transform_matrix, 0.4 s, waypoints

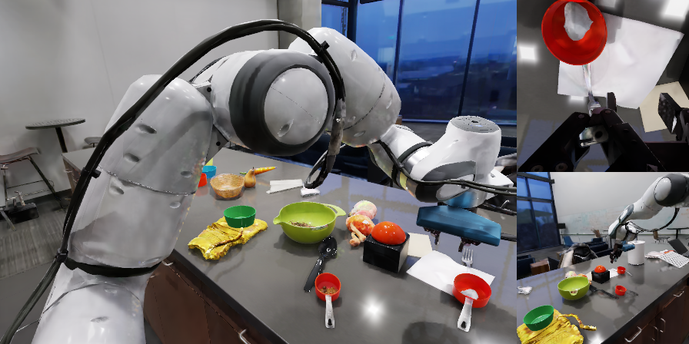R 712 -220 116, 36 7 -93, -11 99 4, 47. Camera -34 -334 537, 66 68 -32, 71 -71 -6
matrix: -0.926 -0.105 0.362 0.712 -0.085 0.994 0.072 -0.220 -0.367 0.036 -0.929 0.116; gripper: 0.047

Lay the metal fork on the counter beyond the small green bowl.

matrix: -0.898 -0.173 0.406 0.749 -0.153 0.985 0.080 -0.253 -0.414 0.010 -0.910 0.094; gripper: 0.046
